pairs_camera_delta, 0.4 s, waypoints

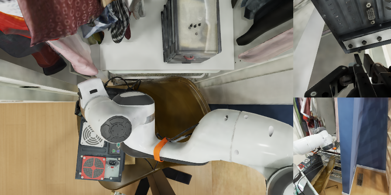R -231 -17 785, -48 -27 84, -48 88 1, 13. Camera 731, 8 -2 -100

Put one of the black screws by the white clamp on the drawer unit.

position x=+2 y=+0 z=+6 rotation rx=+0.2 ry=+0.1 rz=+0.1 grip=-1
